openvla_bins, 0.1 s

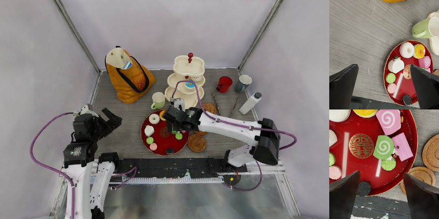R 68 87 768, -10 -3 99, 98 -18 10, 70. L -259 68 702, 0 -40 92, 79 -56 -24, 86. Camera 854, -2 -50 -87

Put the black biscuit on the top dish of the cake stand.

123 138 127 120 129 127 205 128 128 128 128 128 128 255
